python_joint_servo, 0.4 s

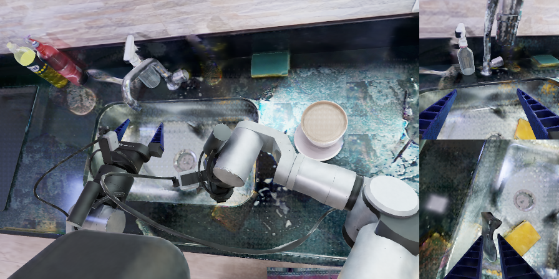R joints -58 -34 57 -101 -72 69 -130, 302 57 149, -11 52 -85, 95 30 6, 25. L joints 12 10 1 -133 17 39 94, 439 223 263, 96 -14 -26, -13 -99 3, 103. Camera 150 -200 1005, 30 29 -91, 9 -96 -27
right.servo_j([-1.010, -0.599, 1.003, -1.759, -1.259, 1.201, -2.263])
right.gripper.move(0.025)
left.servo_j([0.212, 0.178, 0.014, -2.327, 0.300, 0.673, 1.639])
left.gripper.move(0.103)

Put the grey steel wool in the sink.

right.servo_j([-1.016, -0.402, 1.104, -1.381, -1.184, 1.127, -2.349])
right.gripper.move(0.011)
